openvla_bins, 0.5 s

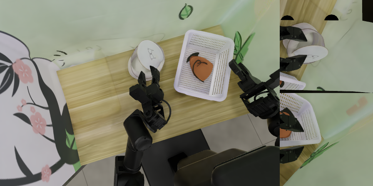R 468 -143 723, -2 -75 66, 90 28 34, 45. L 35 -101 693, -9 -74 67, 81 -44 -38, 44. Camera 839, 0 -13 -99

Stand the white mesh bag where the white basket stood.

128 128 128 128 128 128 107 77 141 142 113 149 67 106
